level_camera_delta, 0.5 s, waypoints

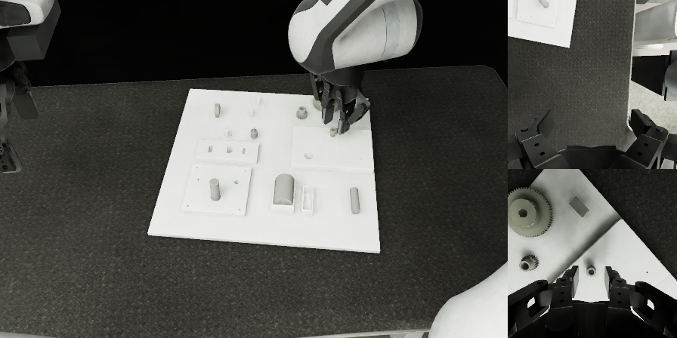R 145 645 713, 0 100 0, 64 0 -77, 31. L -276 410 426, 2 100 -4, 9 -4 -100, 85. Camera 706, -1 74 67, 100 1 0

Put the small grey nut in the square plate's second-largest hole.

R499515499500501500499
